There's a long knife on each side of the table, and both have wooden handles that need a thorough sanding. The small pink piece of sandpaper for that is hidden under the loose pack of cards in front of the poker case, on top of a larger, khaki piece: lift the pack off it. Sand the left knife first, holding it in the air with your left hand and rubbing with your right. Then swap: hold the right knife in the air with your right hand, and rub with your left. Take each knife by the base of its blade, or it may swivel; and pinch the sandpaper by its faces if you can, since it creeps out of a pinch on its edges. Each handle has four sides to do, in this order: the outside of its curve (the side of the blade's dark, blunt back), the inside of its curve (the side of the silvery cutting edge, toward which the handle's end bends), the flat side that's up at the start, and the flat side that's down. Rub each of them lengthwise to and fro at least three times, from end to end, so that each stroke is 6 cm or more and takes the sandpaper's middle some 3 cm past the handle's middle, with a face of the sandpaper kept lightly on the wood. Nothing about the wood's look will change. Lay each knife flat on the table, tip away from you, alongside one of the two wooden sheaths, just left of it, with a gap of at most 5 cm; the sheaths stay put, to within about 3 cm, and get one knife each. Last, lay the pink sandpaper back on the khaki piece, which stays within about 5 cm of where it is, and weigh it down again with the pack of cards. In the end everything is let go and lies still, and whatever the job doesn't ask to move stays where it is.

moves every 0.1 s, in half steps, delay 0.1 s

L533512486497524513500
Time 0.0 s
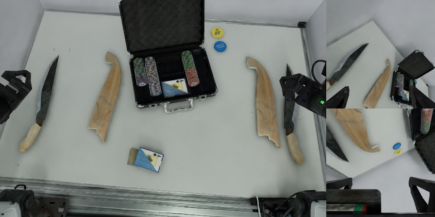C568 R594659332486566574412457521095 L405649329503554584570439536096

L566524474495548528500
L592534460492570540500
L604536453491582546500
L600538451492584550500
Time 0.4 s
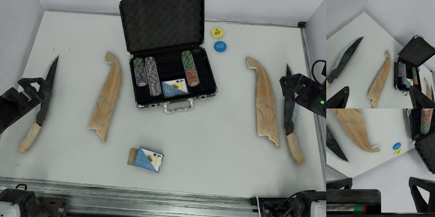C568 R594659332486566574412457521095 L416653325518558580585450518096

L600542451491586552500
L600544451491586552500
L597544451491586552500
L597538454494586552500
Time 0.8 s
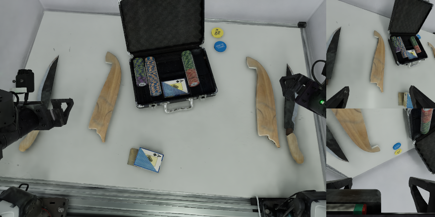C568 R594659332486566574412457521095 L432661317534569564594471481096

L595526455497586549500
L595516458500586547500
L593514459499584545500
L593518459497584547500
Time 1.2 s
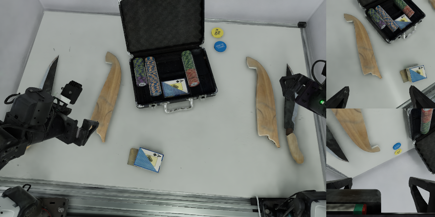C568 R594659332486566574412457521095 L448668310540581543581490442096

L591522459497584547500
L588524459497584547500
L585524458497584547500
L585530458497586547500
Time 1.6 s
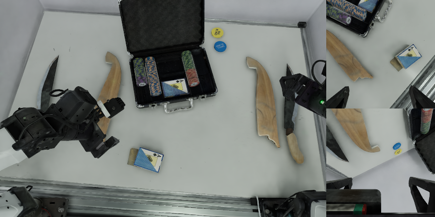C568 R594659332486566574412457521095 L465673303535591522551501414096

L585538458495586548500
L579560458495586548500
L576576457494586549500
L571598457493582548500
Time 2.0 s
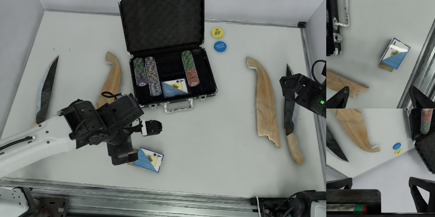C568 R594659332486566574412457521095 L481683297520598506509505401096

L571608460493580545500
L542574476497558531500
L514532489500536518500
L493492501501518507500
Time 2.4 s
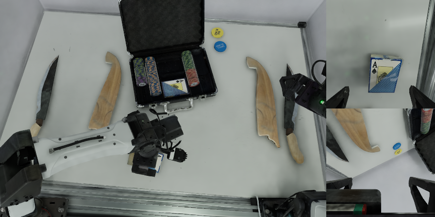C568 R594659332486566574412457521095 L491700290502600498476499403096

L492474509503508503500
L494474508
L494476508
L494480508
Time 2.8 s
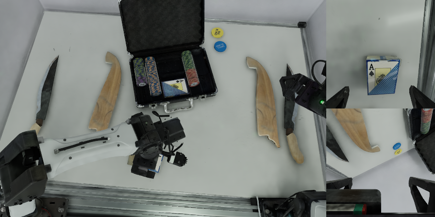C568 R594659332486566574412457521095 L491698291502600499473500404096

L491488505
L493492504
L498494501
L503494500
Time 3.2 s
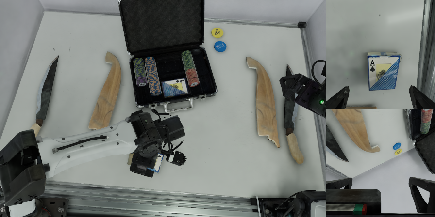C568 R594659332486566574412457521095 L490698291500600499473499404096

L504494502
L506494501
L504494502
L503496500
L503496500
hold
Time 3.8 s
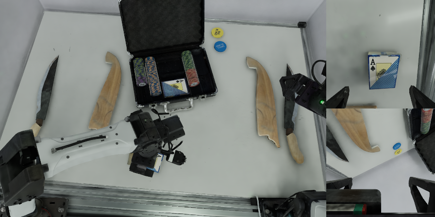C568 R594659332486566574412457521095 L490697291501600499473499404096

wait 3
L498518494500502500500
L495532488502504499500
L495548488
L494558487
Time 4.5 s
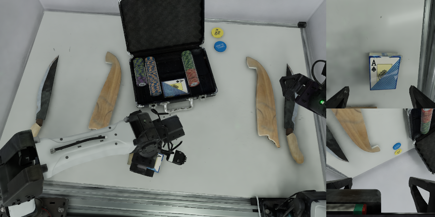C568 R594659332486566574412457521095 L489699291502600500473500404096

L500558490
L502560490
L500558490
L498556488498504504500
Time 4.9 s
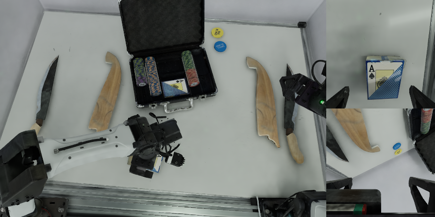C568 R594659332486566574412457521095 L490703292504600501473502404096

L495550488497504505500
L491546486496504508500
L487544485495504509500
L486544483495504512500
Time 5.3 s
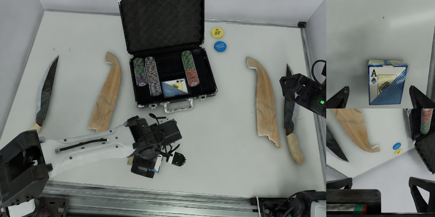C568 R594659332486566574412457521095 L491704292506600502473504404096

L484544484495504512500
L484544484495504512500
L486540486495502509500
L490526490498502507500
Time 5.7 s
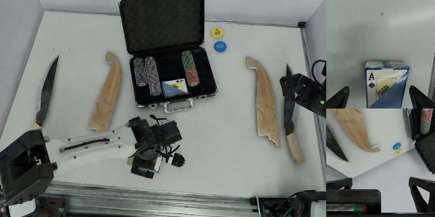C568 R594659332486566574412457521095 L489708291502600500473501404096

L498508494
L504498499
L503496500
L501496502
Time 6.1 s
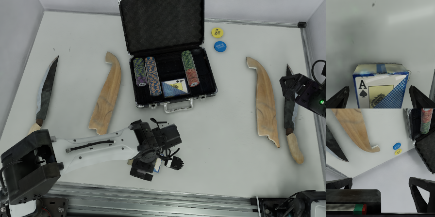C568 R594659332486566574412457521095 L489710290501600500472500404096

L501496502
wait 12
L500496500499500498460
L500496500499500498460
L500496500500500500471
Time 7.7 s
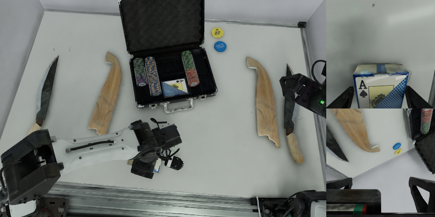C568 R594659332486566574412457521095 L489710290501600500471500404062

L503496500500500500490
L500496500500500500491
L501496502500500500491
L512460505
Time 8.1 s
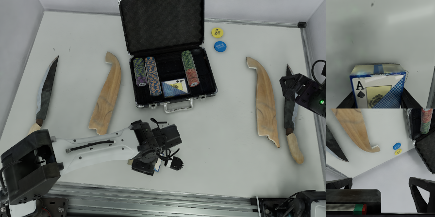C568 R594659332486566574412457521095 L489710290501600500471500404062

L524424506
L562426521
L584450529
L596492535496498508490
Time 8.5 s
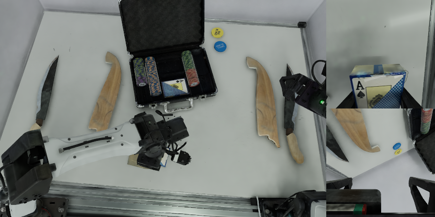C568 R594659332486566574412457521095 L500696295508600503472505404062

L594528532493498514490
L566566520493498516490
L546586511493498514490
L513578500495498512490
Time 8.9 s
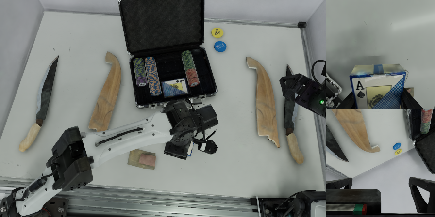C568 R594659332486566574412457521095 L516702301505600502471503404062

L500560497495498509490
L495538497
L495526497
L495526497
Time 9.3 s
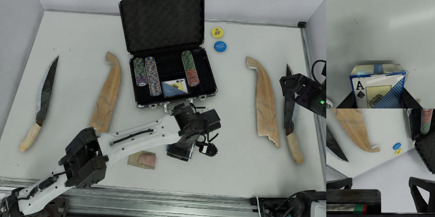C568 R594659332486566574412457521095 L515708300501600500471500404062

L496520495
L502508499
L503506500
L502506499
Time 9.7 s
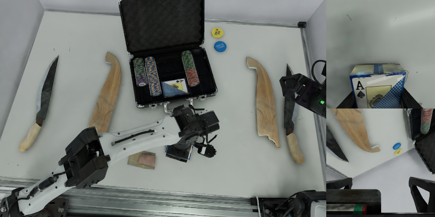C568 R594659332486566574412457521095 L515710300500600500471500404062

L502506499
L500504497
hold
hold
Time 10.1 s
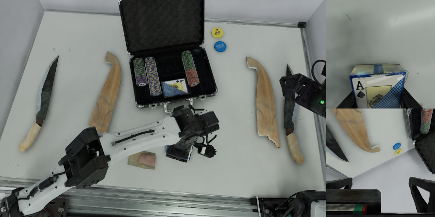C568 R594659332486566574412457521095 L515711300501600500471500404062

hold
hold
hold
L499500498500498500515
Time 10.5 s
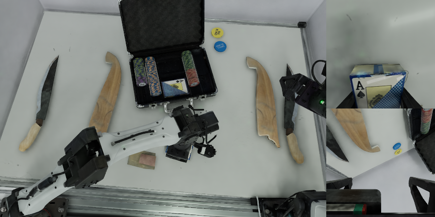C568 R594659332486566574412457521095 L515711300501600500471500404062

L499500498500500500515
L499500498500500500513
L501492502
L500454500
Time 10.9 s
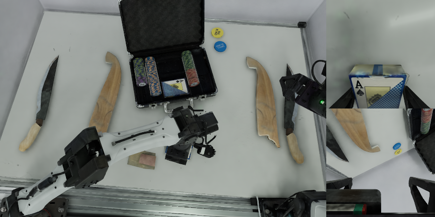C568 R594659332486566574412457521095 L514712300501600500472500404075

L496416498
L463410484
L430416472
L393446456
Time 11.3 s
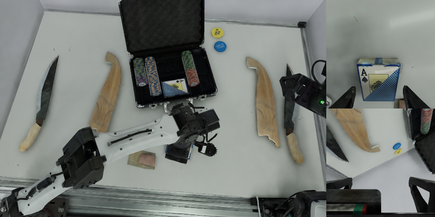C568 R594659332486566574412457521095 L510704298499600499472499404075

L396466456
L422512466502502493500
L441548473502502493500
L475548489502500493500
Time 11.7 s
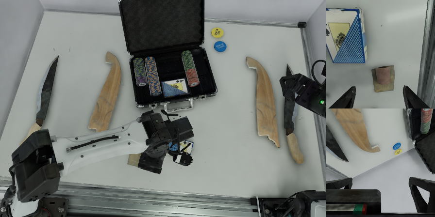C568 R594659332486566574412457521095 L492701290498600498472498404075

L499532498504500492500
L519506507504500489500
L519496507504500492500
L510496502
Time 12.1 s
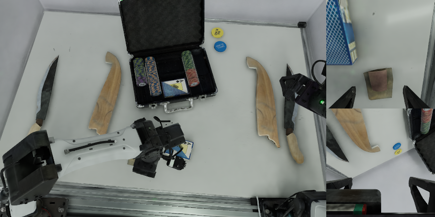C568 R594659332486566574412457521095 L491706290500600499472499404075

L506496501
L504496502
L504496502
L501496502
L501496502
L501496502
L501496502
L501496502
L501496502
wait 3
L498508501500490500472
L497516503500478500472
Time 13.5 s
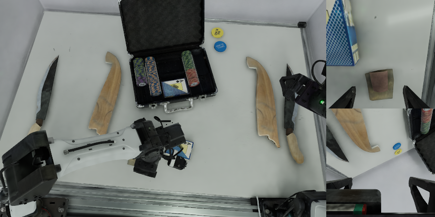C568 R594659332486566574412457521095 L491705290501600500472500404066

L495526504500480500482
L496534501500486500500
L492544499498492501500
L489550496
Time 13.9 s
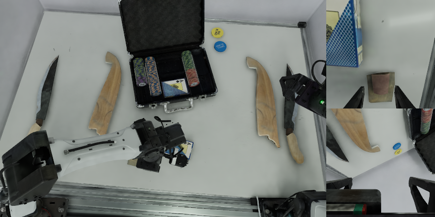C568 R594659332486566574412457521095 L492707290503600501479501402048

L489552496
L489556496497498505500
L486550496498498507500
L485546494496498508500
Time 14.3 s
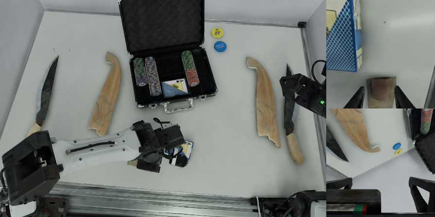C568 R594659332486566574412457521095 L493708290506600501480503402048

L482546494496498511500
L481544493496498511500
L479544494496498511500
L479544494496498511500
